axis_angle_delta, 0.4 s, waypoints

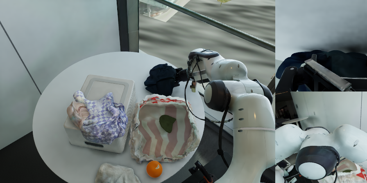R 747 -287 31, 63 53 -57, -64 77 0, 88. Camera 60 336 969, 56 -33 -76, -51 -86 0

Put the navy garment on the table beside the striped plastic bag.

position: 0.2 0.1 0.0; rotation: 0.67 0.67 0.30 0.2
